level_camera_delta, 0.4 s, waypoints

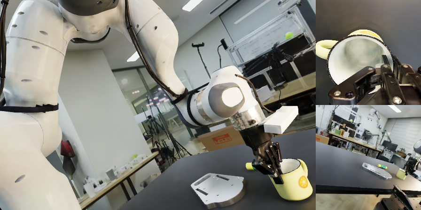R 230 304 536, 0 100 0, -82 0 -57, 7. Camera 378, 3 -6 100, 90 44 0

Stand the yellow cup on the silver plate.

R498460499500500500493
